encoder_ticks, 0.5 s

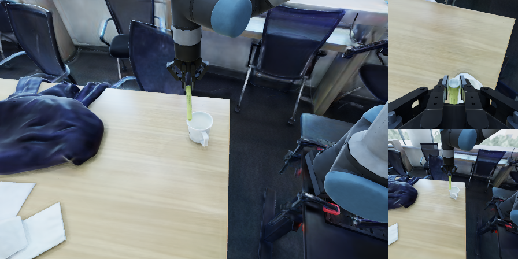R joints -215 -80 114 -126 -93 43, 487 -190 194, 1 -6 -100, -98 -21 1, 17. Camera 393 330 576, 9 -64 -76, -99 -15 1
-398,1132,3343,618,995,2537,17

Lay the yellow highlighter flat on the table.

-437,1175,3232,797,1094,2496,0
